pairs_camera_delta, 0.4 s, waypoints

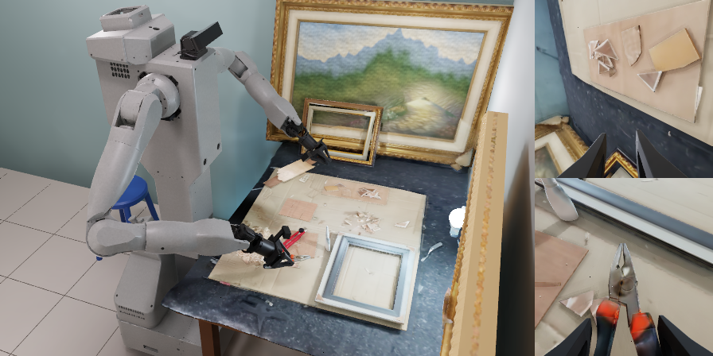R 75 287 1763, 76 42 50, 22 55 -81, 50. L 268 -75 2216, 71 70 7, -56 51 66, 23. Camera 1301, 0 -83 -56

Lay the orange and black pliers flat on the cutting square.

R: position x=+65 y=-77 z=+90 rotation rx=+0.8 ry=-22.4 rz=-17.0 grip=-20 | L: position x=+0 y=+0 z=+0 grip=+1
